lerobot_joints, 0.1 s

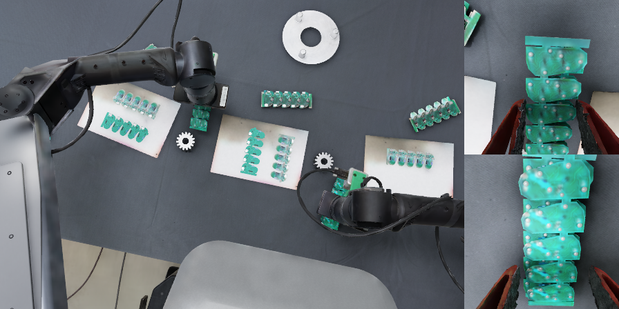R joints 9 139 -43 -34 -94 107, 259 -175 21, 0 0 -100, -19 -98 0, 48. L joints -24 153 -83 18 84 -72, 446 158 48, 0 1 -100, 1 -100 -1, 37. Camera 213 51 919, 15 3 -99, 17 -98 0
{"right_j1.pos": 8.5, "right_j2.pos": 139.5, "right_j3.pos": -43.3, "right_j4.pos": -34.2, "right_j5.pos": -93.5, "right_j6.pos": 107.0, "right_grip.pos": 56, "left_j1.pos": -24.0, "left_j2.pos": 152.6, "left_j3.pos": -82.7, "left_j4.pos": 18.1, "left_j5.pos": 84.0, "left_j6.pos": -72.2, "left_grip.pos": 44}

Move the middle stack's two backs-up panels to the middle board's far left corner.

{"right_j1.pos": 8.5, "right_j2.pos": 139.5, "right_j3.pos": -43.3, "right_j4.pos": -34.2, "right_j5.pos": -93.6, "right_j6.pos": 106.9, "right_grip.pos": 55, "left_j1.pos": -22.0, "left_j2.pos": 154.6, "left_j3.pos": -86.8, "left_j4.pos": 20.1, "left_j5.pos": 82.1, "left_j6.pos": -70.5, "left_grip.pos": 30}
